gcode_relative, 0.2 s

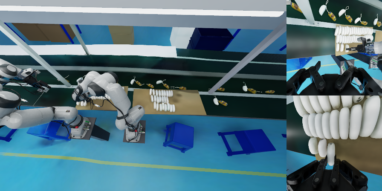R 243 323 51, -18 33 -93, -4 -94 -33, 27. L 250 579 305, 0 -31 -95, 0 -95 31, 90. Camera -237 -406 1084, 51 3 -86, 6 -100 0

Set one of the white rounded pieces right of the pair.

T1 G91 G1 X-0.1 Y1.0 Z-2.6 A0.0 B0.0 C0.0 S0.0
